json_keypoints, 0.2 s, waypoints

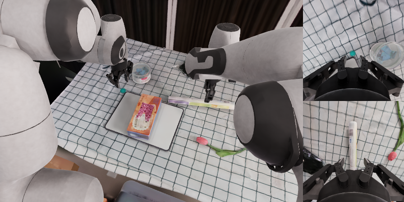R 620 9 89, 0 -1 -100, -96 -26 0, 68. L 553 395 67, 0 0 -100, 93 -38 0, 47. Camera -3 0 795, 55 24 -80, 40 -92 -1
{"right": {"points": [619.8, 9.8, 209.3, 662.3, 20.7, 89.3, 577.6, -2.3, 89.3]}, "left": {"points": [553.3, 394.9, 187.4, 584.0, 382.7, 67.4, 522.3, 407.8, 67.5]}}

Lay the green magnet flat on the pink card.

{"right": {"points": [619.8, 9.8, 209.4, 662.5, 20.6, 89.4, 577.5, -2.4, 89.4]}, "left": {"points": [553.2, 395.0, 187.5, 583.6, 382.6, 67.4, 521.8, 407.7, 67.7]}}
